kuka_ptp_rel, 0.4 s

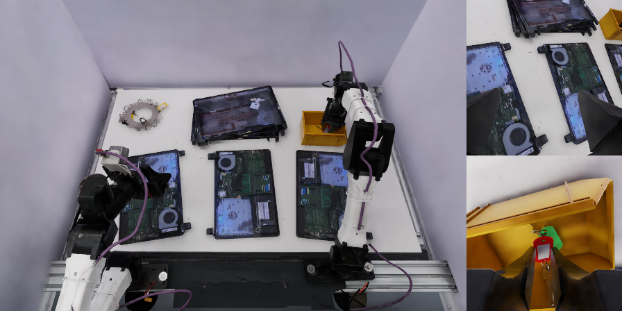R joints -8 134 115 -53 1 16, 497 -366 49, 31 -5 -95, -39 -92 -8, 20. L joints -7 29 33 -22 17 -17, 233 220 233, 88 -39 -28, -28 -89 35, 94. Camera -165 -11 950, 53 0 -85, -4 -100 -3

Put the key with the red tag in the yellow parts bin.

R: PTP_REL {A1 0.12, A2 0.38, A3 0.72, A4 -0.65, A5 0.04, A6 0.01}
R: GRIP(0.0)
